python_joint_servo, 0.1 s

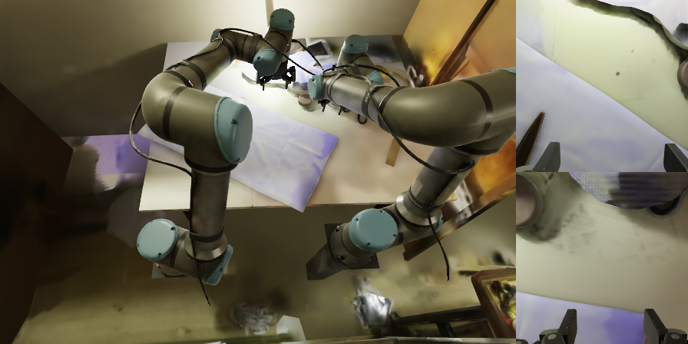R joints -76 -103 -111 -56 91 32, 532 -304 105, 0 0 -100, -31 -95 0, 61. L joints -112 -119 -79 -68 93 -25, 602 -70 173, 12 1 -99, 5 -100 -1, 88. Camera -193 23 980, 46 -1 -89, -4 -100 -1
right.servo_j([-1.324, -1.802, -1.942, -0.984, 1.596, 0.560])
right.gripper.move(0.061)
left.servo_j([-1.961, -2.075, -1.383, -1.181, 1.626, -0.436])
left.gripper.move(0.088)

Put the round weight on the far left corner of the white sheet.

right.servo_j([-1.457, -1.845, -1.887, -1.000, 1.593, 0.401])
right.gripper.move(0.062)
left.servo_j([-2.012, -2.271, -1.145, -1.275, 1.604, -0.492])
